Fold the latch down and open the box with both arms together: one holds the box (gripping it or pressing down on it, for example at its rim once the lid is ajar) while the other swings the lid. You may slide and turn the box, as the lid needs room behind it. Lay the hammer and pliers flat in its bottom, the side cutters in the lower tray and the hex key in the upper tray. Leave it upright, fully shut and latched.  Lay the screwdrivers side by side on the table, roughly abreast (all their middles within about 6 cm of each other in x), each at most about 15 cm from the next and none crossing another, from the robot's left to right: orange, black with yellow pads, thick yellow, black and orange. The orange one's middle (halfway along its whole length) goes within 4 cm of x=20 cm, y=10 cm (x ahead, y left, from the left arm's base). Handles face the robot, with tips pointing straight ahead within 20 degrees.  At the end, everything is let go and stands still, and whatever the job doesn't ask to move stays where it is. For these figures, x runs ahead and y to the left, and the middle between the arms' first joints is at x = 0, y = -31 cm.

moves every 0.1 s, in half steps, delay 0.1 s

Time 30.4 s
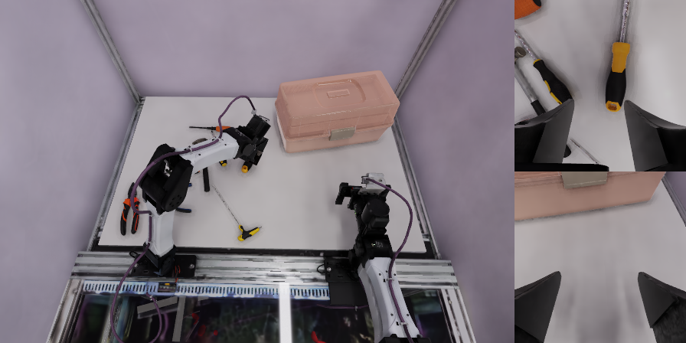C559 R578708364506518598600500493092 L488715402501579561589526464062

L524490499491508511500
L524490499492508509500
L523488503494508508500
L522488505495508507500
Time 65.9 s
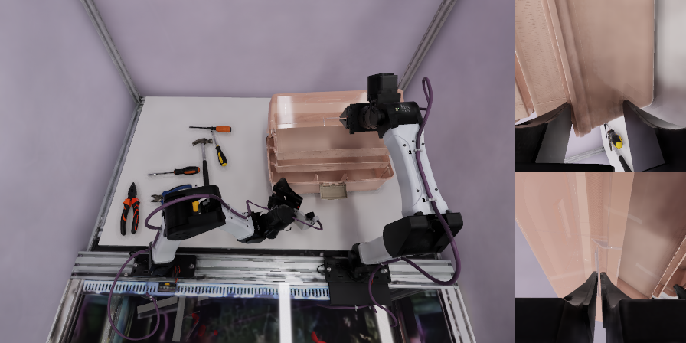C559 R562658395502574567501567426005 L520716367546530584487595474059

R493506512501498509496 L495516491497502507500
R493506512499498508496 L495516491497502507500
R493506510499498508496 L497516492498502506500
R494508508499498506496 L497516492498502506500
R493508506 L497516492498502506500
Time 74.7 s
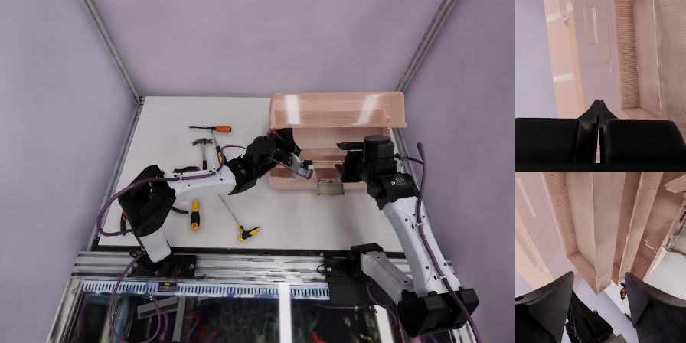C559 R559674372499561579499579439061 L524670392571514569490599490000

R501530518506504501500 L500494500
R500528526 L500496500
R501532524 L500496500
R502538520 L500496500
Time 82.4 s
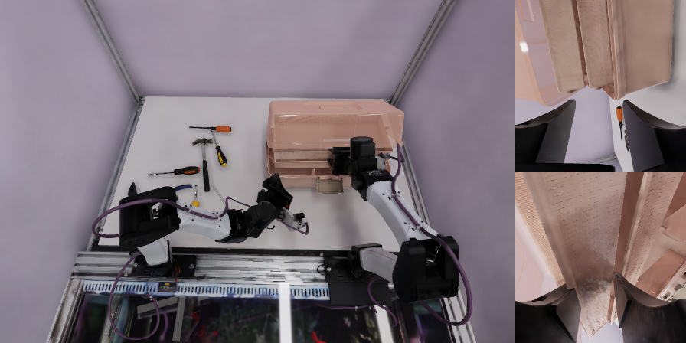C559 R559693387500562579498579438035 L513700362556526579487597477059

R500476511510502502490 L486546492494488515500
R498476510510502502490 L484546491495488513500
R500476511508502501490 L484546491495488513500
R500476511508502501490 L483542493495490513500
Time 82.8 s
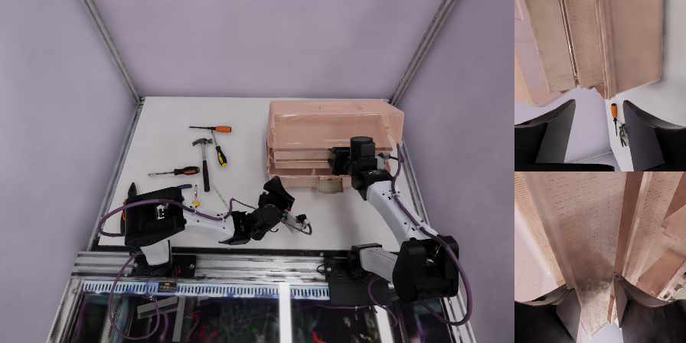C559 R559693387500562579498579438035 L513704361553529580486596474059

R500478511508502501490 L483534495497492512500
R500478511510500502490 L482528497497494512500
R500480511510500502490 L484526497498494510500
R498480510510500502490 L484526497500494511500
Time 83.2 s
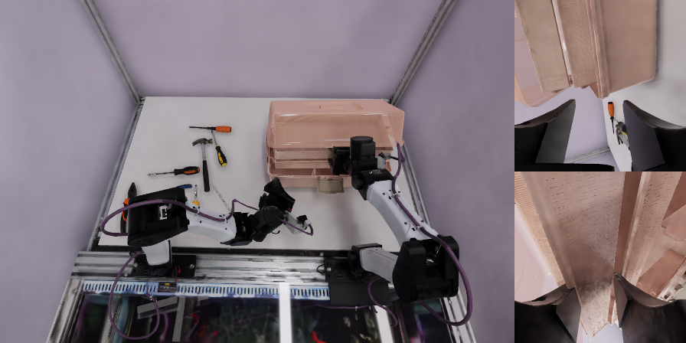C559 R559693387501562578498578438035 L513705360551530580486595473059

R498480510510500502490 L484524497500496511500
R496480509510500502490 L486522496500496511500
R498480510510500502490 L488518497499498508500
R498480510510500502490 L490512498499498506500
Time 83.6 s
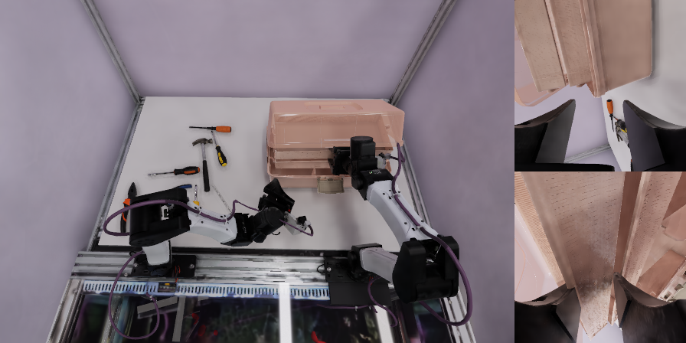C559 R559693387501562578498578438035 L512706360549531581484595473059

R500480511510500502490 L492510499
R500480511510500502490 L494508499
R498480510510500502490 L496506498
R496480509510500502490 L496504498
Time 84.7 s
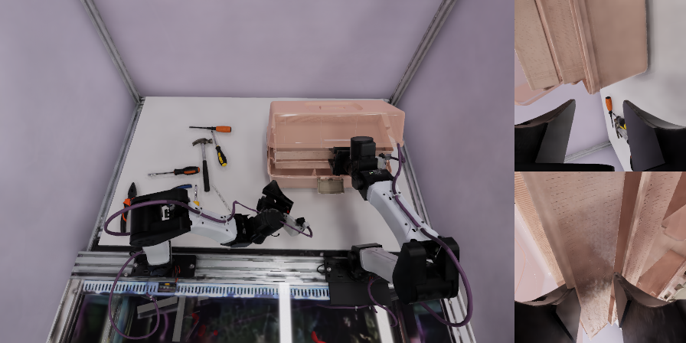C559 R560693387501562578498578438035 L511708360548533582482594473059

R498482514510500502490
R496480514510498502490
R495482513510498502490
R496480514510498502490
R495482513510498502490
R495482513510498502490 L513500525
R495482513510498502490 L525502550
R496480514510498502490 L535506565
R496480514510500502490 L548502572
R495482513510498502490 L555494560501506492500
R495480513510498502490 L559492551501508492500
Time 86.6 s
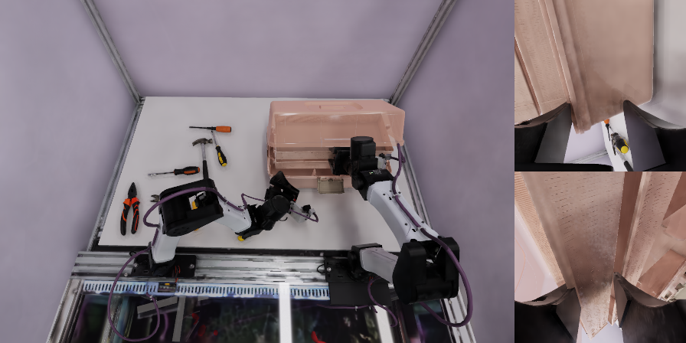C559 R560693387501562578498578438035 L517716373547531583485595473060

R498482514510500502490 L510522502498506506500
R499482513510500502490 L508520501497506507500
R497476516508500501490 L507520503497506507500
R498470521508500501490 L508520501497506507500
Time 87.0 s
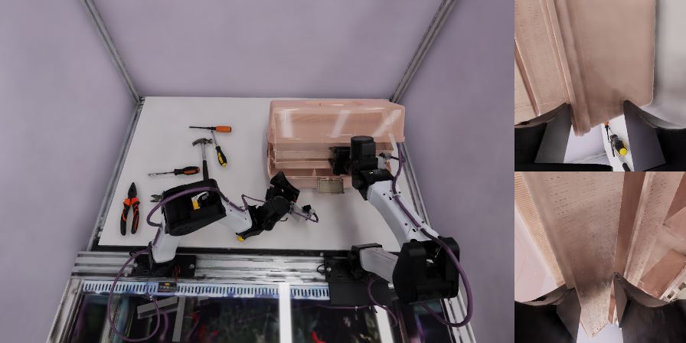C559 R560693387501562578498578438035 L518716374548530583486596474060

R497462527508500501490 L508520501495506507500
R499458534508500501490 L506518502495504507500
R495456542509498499490 L504518502495504507500
R493460543508496501490 L501518503495502507500
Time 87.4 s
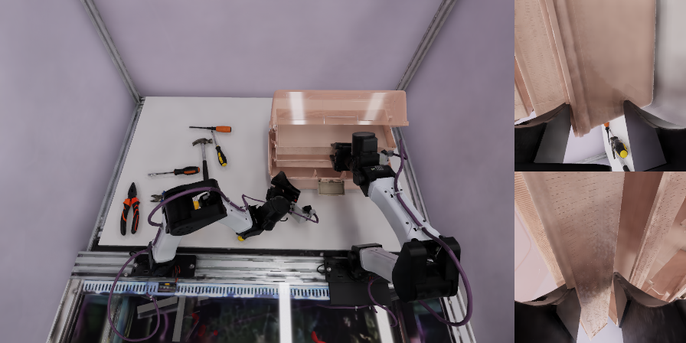C559 R561689389503561579496579439035 L519717373549529582486596474060

R491466546506496501490 L499516502495502507500
R491474546 L499516502495500507500
R491480553 L497514503498500506500
R489486556496494500490 L495512502
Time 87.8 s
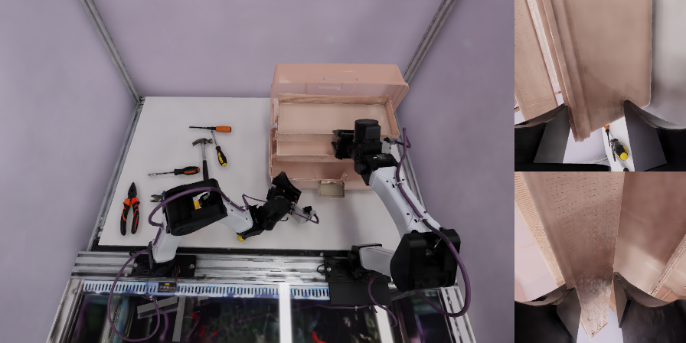C559 R561679398504556583495583444035 L520717373550531581484595474061

R487492562493492501490 L493512501
R484498563491490501490 L492510503
R483506567489490500490 L490510502
R479510569489488500490 L490508502
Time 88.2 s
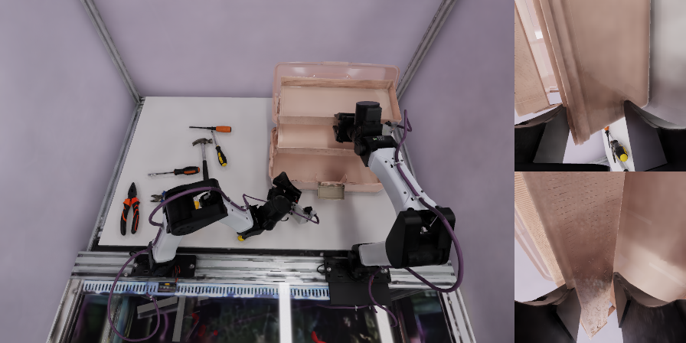C559 R563674408506555583494584445034 L520718373550531581484595473061

R474514572489486500490 L490508502
R473516573491486501490 L490508502
R471520573493486501490 L490508502
R475522574495486502490 L490508502
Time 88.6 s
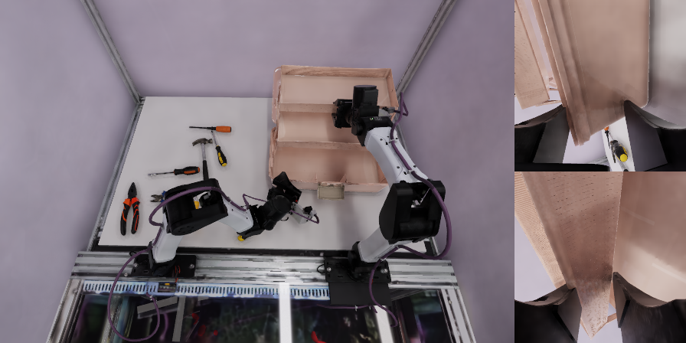C559 R562673422506557582495582443033 L520718374550531581484595473061

R479526569496488500490 L491508501
R486528570497492501490 L492508499
R489532561497494501490 L493506497
R494532556 L493506497
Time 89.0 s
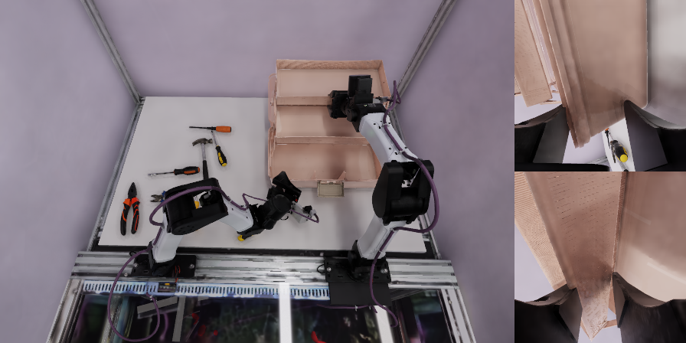C559 R561676432503559581497581441032 L520718374550531581484595473061

R494526539 L493506497
R494524534 L493506497
R494524530 L493506497
R494524530 L495506496
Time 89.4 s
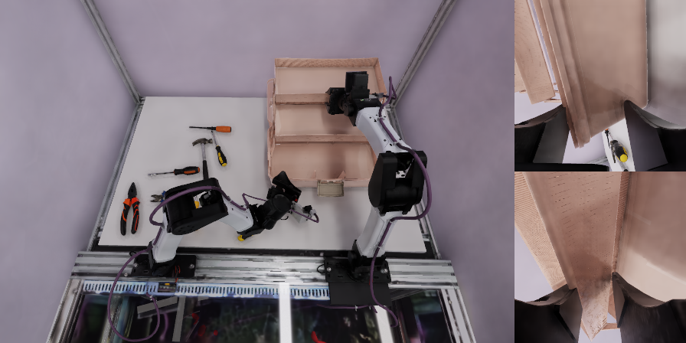C559 R560678437502559580497580441032 L520718374550531581484595473062

R495524528 L495508496
R495524526 L495506496
R497524527 L494506498
R497522523 L494506498
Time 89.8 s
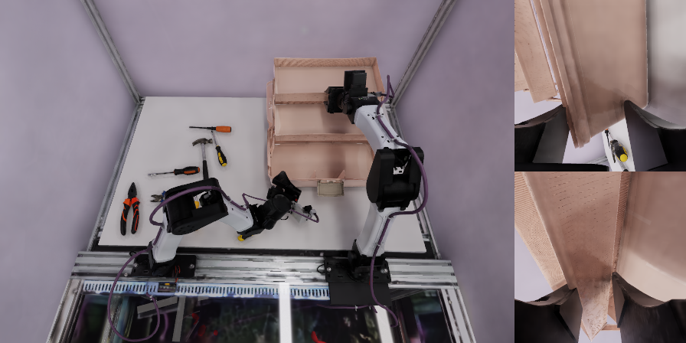C559 R560680440502560580498580440032 L520718374550531581484595473062

R498522525 L494506498
R498524530 L494506498
R498526530 L494508499
R499524528 L494506499
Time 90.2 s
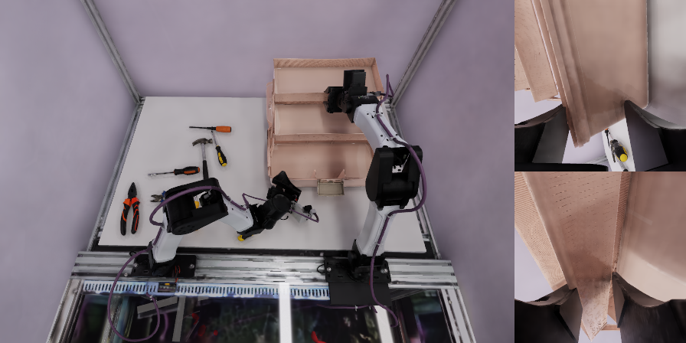C559 R559681441501561579498579439032 L520718374550531581484595473062

R498522525 L494506499
R499520523506500501490 L494508498
R501520524506500501490 L494508498
R501520524506500501490 L494506498
R501520524506500501490 L494508499
R499518523506500501490 L494508499
R500516522506500501490 L494508499
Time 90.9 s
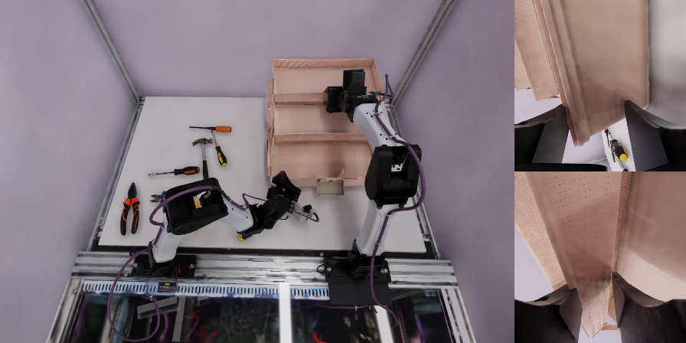C559 R559682442501561579498579439032 L519718375549531581485595473063

R501510518506500501490 L494508498
R502504512 L494508498498500506507
R501500507 L495508496
R501498507 L497506497
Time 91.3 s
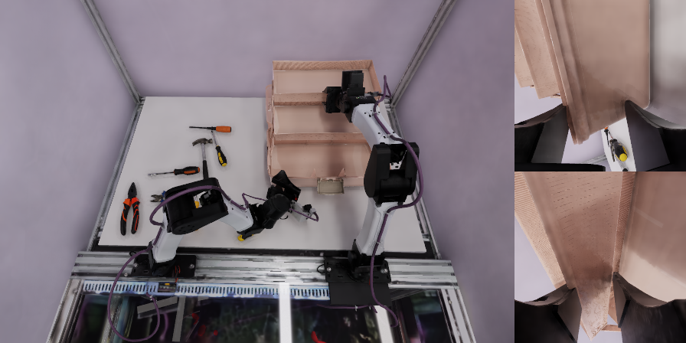C559 R559683443501561580498580439033 L519718375549531582485595473063

R501498507 L497506497
R501498507 L497506497
R501498507 L497506497
R501498507 L497506497
R501498507 L497506497
R501496507 L497506497
R499496506 L497506497
R500494504 L497506497
R500494504 L497506497
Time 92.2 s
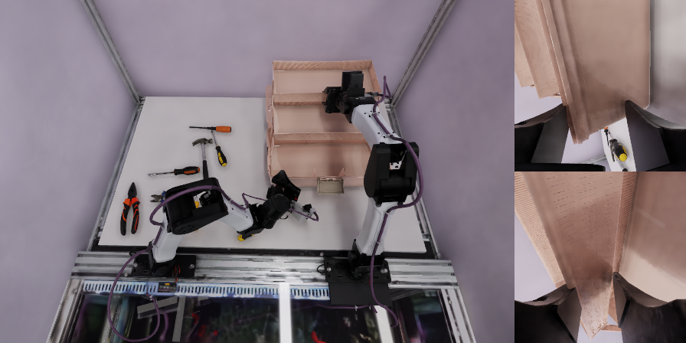C559 R559684444501560580498580440034 L519718375549530582485595473063

R500494504 L497508497
R500494504502500501533 L494484493
R500494504502500501533 L493462491
R501478483502500501531 L479454467
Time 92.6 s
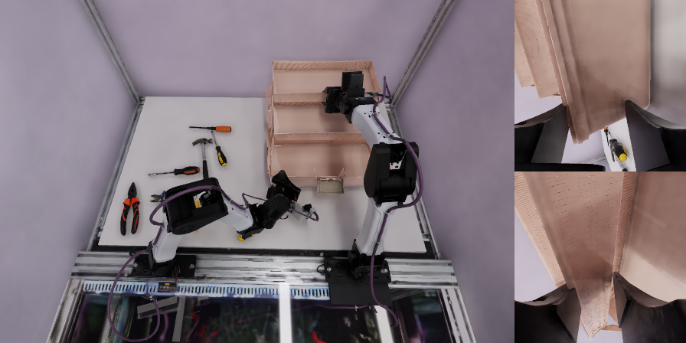C559 R559682445500556583498583444063 L519717375548531582485595473064

R501476451 L468450443
R500468433493500501500 L455436437
R501456420491500501500 L455424446502502490500
R502450423492502499500 L461416464502500486500
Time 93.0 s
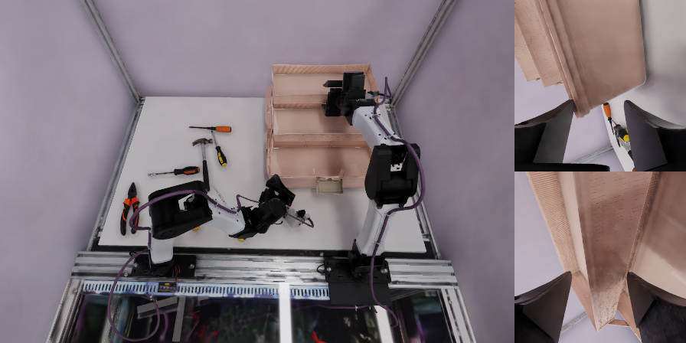C559 R559677443499552585497585448066 L509717366545540580471591470061

R502482425483502499500 L478400484505498474500
R501536426468502497500 L496384494509498465500
R500576433460500498500 L504386495509498463500
R499588435456500496500 L506394496509498463500
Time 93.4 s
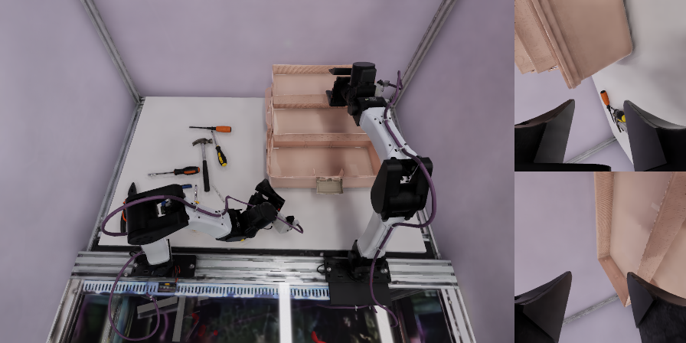C559 R559661439499542591496591458066 L502714364543543579468589469061

R500582433456500496500 L510400498510498465500
R500572433458500495500 L512402498511498463500
R500570433458500495500 L515402500511500463500
R500574433458500495500 L515402500511500463500
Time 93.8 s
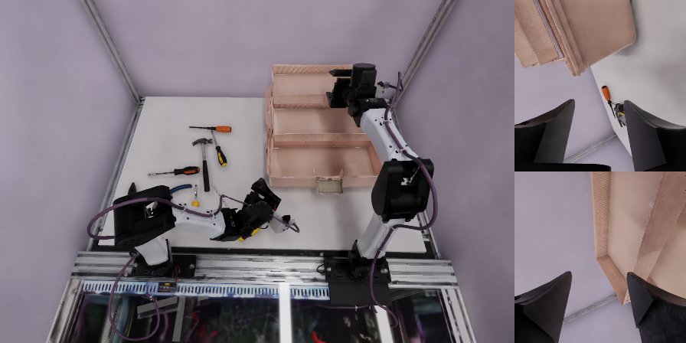C559 R559661438499542591496591458066 L499711363542544579467589468061

R500582433456500496500 L517400501511500463500
R499586435454500496500 L517402501511500463500
R500588439454500496500 L521408502511500463500
R499588441456500496500 L524414504511500463500
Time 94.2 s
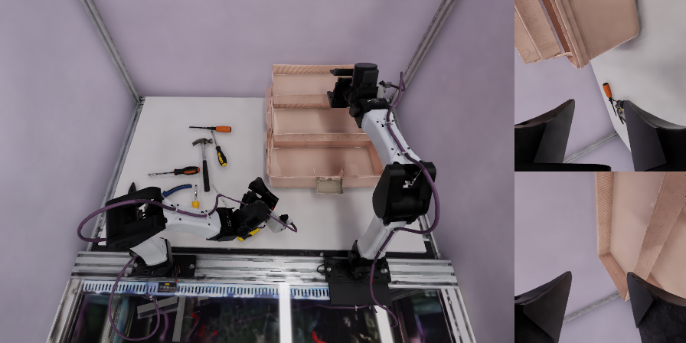C559 R559660436499542591496591458066 L497708363542544579468589468061

R498586443456500496500 L527416503511500463500
R498586443458500497500 L529416504511500463500
R501582446458502495500 L529416504511500463500
R502578453460502496500 L529416504512500462500
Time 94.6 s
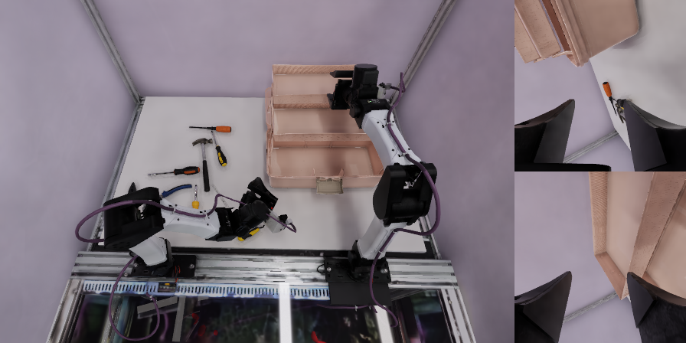C559 R559661434499544590496590456066 L497708363542544579467589468061

R504570460465502496500 L529418504511500463500
R501560466469502496500 L528430505510500467500
R502552470475500498500 L526448505506500475500
R499542476479500498500 L522464505506500481500
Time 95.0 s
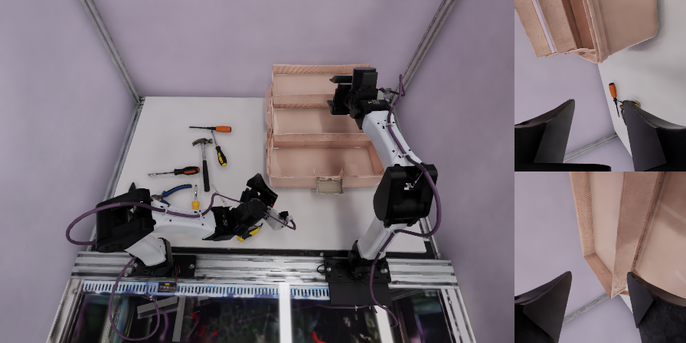C559 R560666432500551586497586449066 L498702363546538581475592471061

R500534480483500499500 L518476503504500486500
R498524484487500499500 L512486503501500492500
R498516490492500499500 L506496501
R500508496
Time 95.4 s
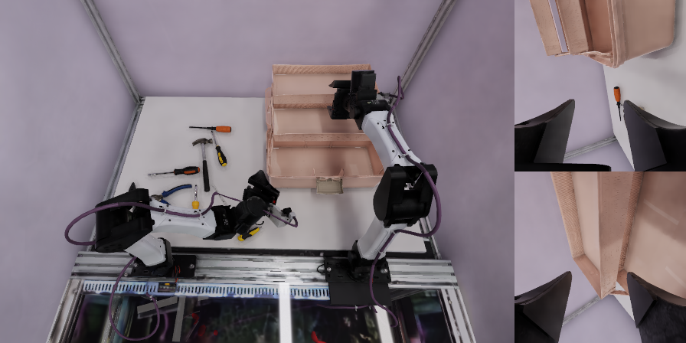C559 R560669429501557582497582443066 L501698363548532581483595473061

L500506500
L498508499
L498508499
L498508499
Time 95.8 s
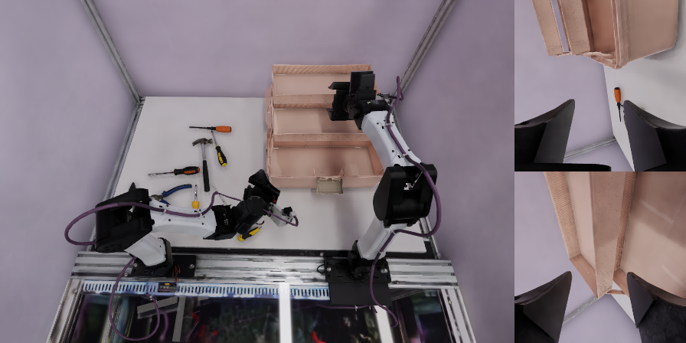C559 R559670428501559581497581441066 L501697363548532581483595473061

L498508499
L498508499
L498508499
L498508499
L498506499
L498506499
L500506500
L500504500
hold
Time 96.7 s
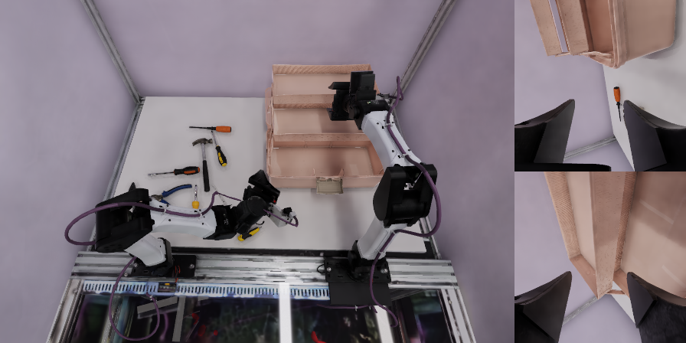C559 R559670429501559581497581442066 L501698363548533581482594472061

hold
hold
hold
hold
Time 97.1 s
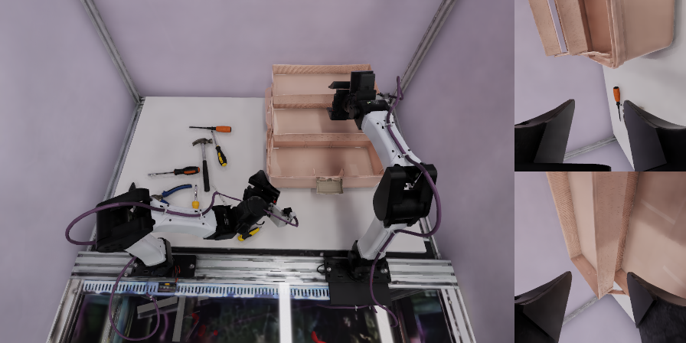C559 R559670429501558581497581442066 L501698363548533581482594472061

hold
L471504496493490497514
L442510493485482494500
L413512489480472491505
L393512487478466491495
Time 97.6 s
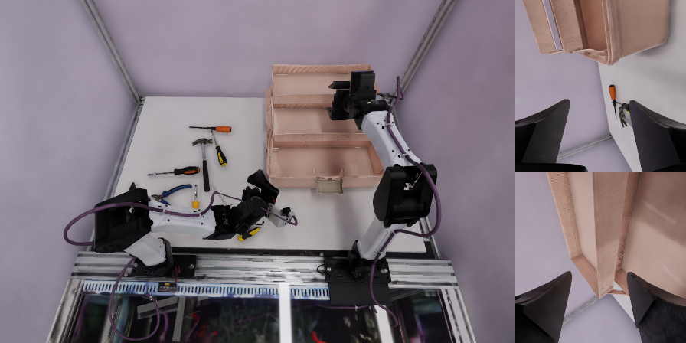C559 R559670429501558582497582442066 L499699363546536581484593468073

L394520490478466495500
L387534491477462499504
L382542491474460500500
L388540492478464501500
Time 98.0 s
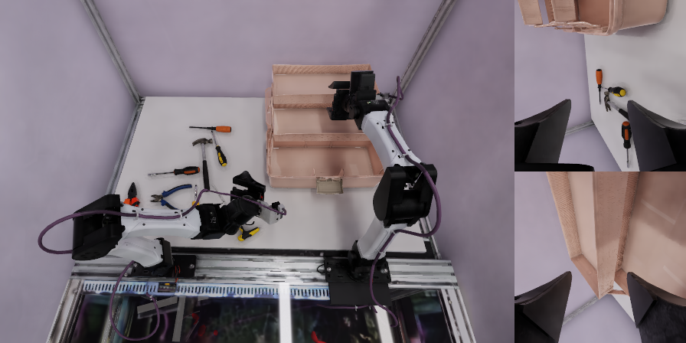C559 R559670429501558582497582442066 L487698360538543582497589455072

L381538493477462499500
L378536490477460497500
L391534491479464498500
L391536486478464495505
